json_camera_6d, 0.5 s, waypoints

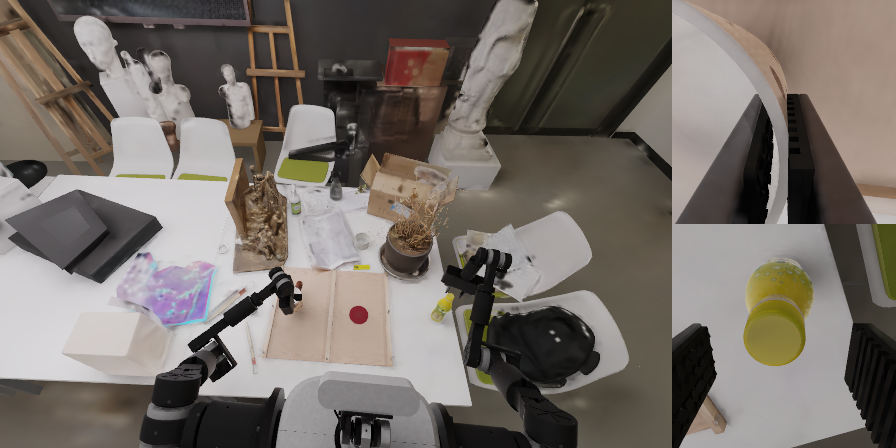R 492 285 1274, -2 63 78, 91 34 -25, 51. L -194 360 1361, 10 62 78, 7 78 -63, 6. Camera 1410, 3 -63 -78
{"right": {"position": [0.492, 0.285, 1.274], "rotation": [0.420, -0.700, 0.577, 0.907, 0.341, -0.247], "gripper": 0.051}, "left": {"position": [-0.194, 0.360, 1.361], "rotation": [0.992, -0.120, -0.035, 0.071, 0.775, -0.628], "gripper": 0.006}}

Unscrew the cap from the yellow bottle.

{"right": {"position": [0.486, 0.307, 1.300], "rotation": [0.417, -0.698, 0.581, 0.908, 0.339, -0.246], "gripper": 0.011}, "left": {"position": [-0.057, 0.362, 1.362], "rotation": [0.776, 0.411, -0.479, -0.626, 0.593, -0.506], "gripper": 0.000}}
